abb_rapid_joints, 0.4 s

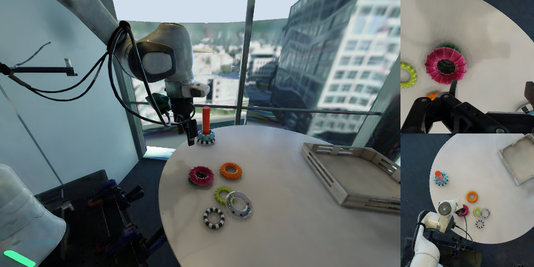R joints -6 -4 2 -145 2 144 7, 473 -29 146, 6 1 -100, 18 98 2, 87. Camera 212 -430 424, 56 68 -47, 77 -64 -1
MoveAbsJ [-6.1,-3.5,2.2,-144.8,2.1,144.2,6.6], vmax, fine, tool0;
g_MoveTo 87.2;

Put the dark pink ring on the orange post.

MoveAbsJ [-7.8,4.5,0.4,-141.4,0.9,147.3,2.8], vmax, fine, tool0;
